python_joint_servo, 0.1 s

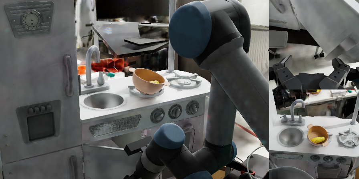R joints -182 -42 130 -210 -94 7, 550 99 80, 53 -8 -85, -17 -99 -1, 85. Camera -196 916 835, 63 -69 -36, -74 -67 0
arm.servo_j([-3.176, -0.739, 2.266, -3.658, -1.640, 0.117])
arm.gripper.move(0.085)

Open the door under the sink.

arm.servo_j([-3.091, -0.741, 2.236, -3.624, -1.748, 0.277])
